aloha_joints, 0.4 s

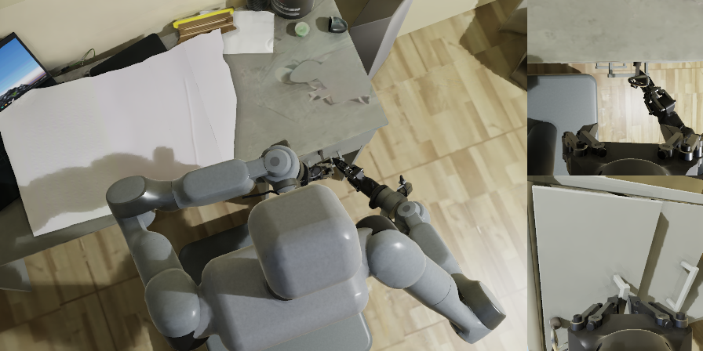R joints 70 -60 -142 94 106 -21 -19, 303 -296 -127, 82 38 -42, -38 -17 -91, 16. L joints 2 -80 56 -108 -151 -3 -79, 236 -194 52, -3 -36 -93, -1 -93 36, 89. Camera -51 59 1781, 20 -7 -98, -34 -94 0
[0.040, -1.404, 0.981, -1.892, -2.632, -0.057, -1.370, 1.00, 1.226, -1.039, -2.473, 1.649, 1.850, -0.367, -0.335, 0.17]

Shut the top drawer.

[0.040, -1.404, 0.981, -1.892, -2.632, -0.057, -1.370, 0.99, 1.286, -1.028, -2.484, 1.637, 1.861, -0.374, -0.293, 0.00]
